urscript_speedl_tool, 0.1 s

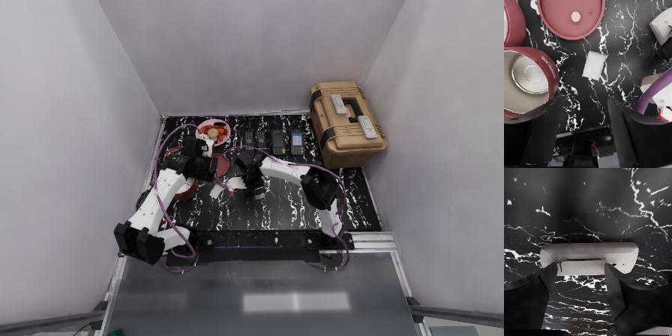R 11 915 425, -21 98 -4, -42 -5 90, 61. L -199 771 417, 12 87 48, 97 1 -26, 60. Camera 952, 0 86 50, 100 0 0

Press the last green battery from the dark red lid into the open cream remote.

speedl(in_tool([-0.004, -0.002, 0.016, 0.00, 0.00, 0.00]), a=5) # right
rq_move(101) # right
speedl(in_tool([0.000, 0.000, 0.000, 0.00, 0.00, 0.00]), a=5) # left
rq_move(88) # left
